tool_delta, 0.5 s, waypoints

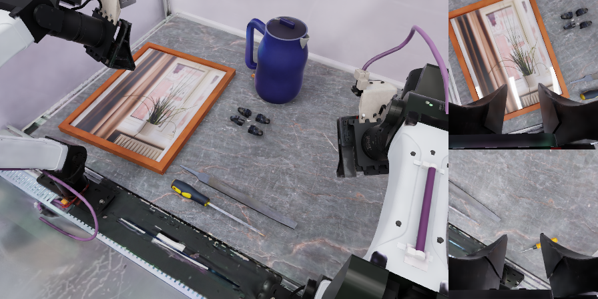R 244 526 373, -8 84 54, 99 3 10, 53. L -228 489 653, 54 66 53, 71 -1 -70, 48. Camera 716, 0 78 62, 100 0 0

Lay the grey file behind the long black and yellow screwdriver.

R509506497498502499501 L500500500500500500501
